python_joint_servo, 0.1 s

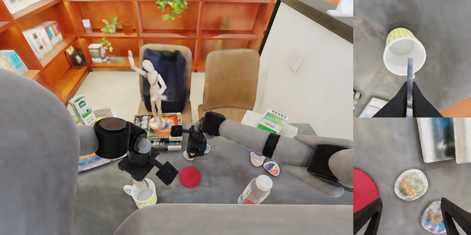R joints -28 20 -57 -92 -20 54 -54, 479 -6 55, 4 22 -98, 99 -14 1, 70. L joints -44 72 -77 -141 -35 33 -78, 296 166 176, -16 10 -98, -85 49 19, 5. Torso joints 699. Base. Camera 65 60 675, 69 0 -72, 1 -100 1
right.servo_j([-0.491, 0.355, -0.991, -1.598, -0.354, 0.943, -0.941])
right.gripper.move(0.070)
left.servo_j([-0.762, 1.265, -1.339, -2.457, -0.614, 0.568, -1.362])
left.gripper.move(0.005)
torso.move(0.699)
base.move(0.000, 0.000, 0.000)

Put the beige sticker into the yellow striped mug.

left.servo_j([-0.762, 1.260, -1.344, -2.449, -0.613, 0.568, -1.355])
left.gripper.move(0.001)
